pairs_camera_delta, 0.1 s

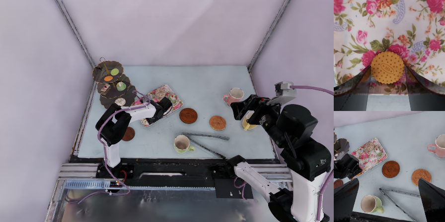R 281 -22 613, -19 -68 71, 95 5 30, 84. L -92 43 1056, -34 -2 94, 81 -51 28, 46. Camera 951, -2 -51 -86

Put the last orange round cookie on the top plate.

R: position x=+0 y=+0 z=+0 | L: position x=-1 y=+1 z=-2 rotation rx=-0.3 ry=-0.2 rz=+0.1 grip=-4
